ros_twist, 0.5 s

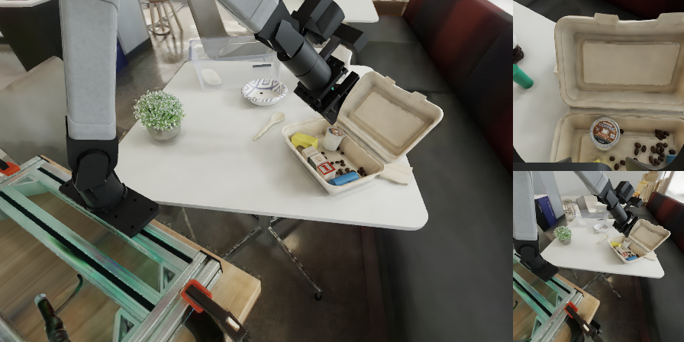R 411 -242 111, 60 -37 -72, -54 -84 -1, 61. Camera -118 -393 450, 60 39 -70, 52 -85 -3

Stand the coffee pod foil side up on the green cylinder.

twist: {linear: {x: 0.002, y: 0.000, z: 0.000}, angular: {x: 0.00, y: 0.00, z: 0.01}}
gripper: {position: 0.062}
